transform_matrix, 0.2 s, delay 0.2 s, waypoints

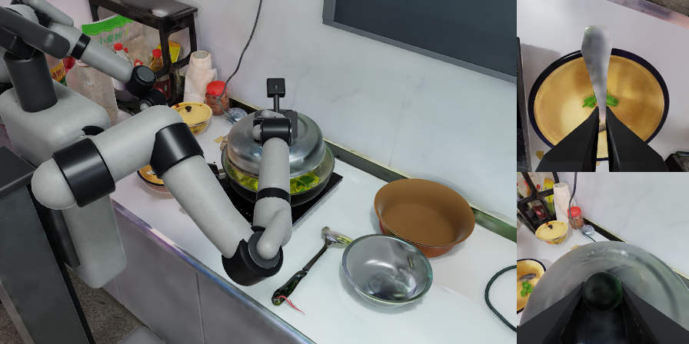R 497 -104 270, 65 60 -47, 68 -73 0, 41. L 333 151 104, -6 5 -100, -25 97 6, 8. Camera -310 -725 949, 59 49 -64, 64 -77 1
right matrix: 0.348 0.680 0.645 0.497 0.320 -0.733 0.600 -0.104 0.881 -0.002 -0.473 0.270; gripper: 0.041
left matrix: -0.967 -0.248 -0.057 0.333 -0.251 0.967 0.052 0.151 0.042 0.065 -0.997 0.104; gripper: 0.008

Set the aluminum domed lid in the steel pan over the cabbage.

right matrix: 0.349 0.675 0.650 0.497 0.318 -0.738 0.595 -0.104 0.882 -0.001 -0.472 0.266; gripper: 0.000
left matrix: -0.968 -0.245 -0.059 0.332 -0.248 0.967 0.057 0.152 0.043 0.070 -0.997 0.102; gripper: 0.000
